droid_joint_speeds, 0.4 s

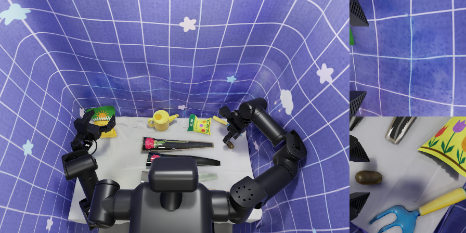R joints -75 -60 75 -91 -103 89 -20, 409 -347 62, -4 -2 -100, 53 -85 0, 56. L joints 2 14 35 -143 8 63 -44, 485 351 263, 93 -24 -26, -25 -97 -1, 108. Camera -101 -5 1235, 50 -1 -87, 0 -100 1

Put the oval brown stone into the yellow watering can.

[-0.16, 0.19, 0.41, 0.26, 0.02, -0.16, 0.10, 0.48, 0.00, 0.00, 0.00, 0.00, 0.00, 0.00, 0.00, 0.00]
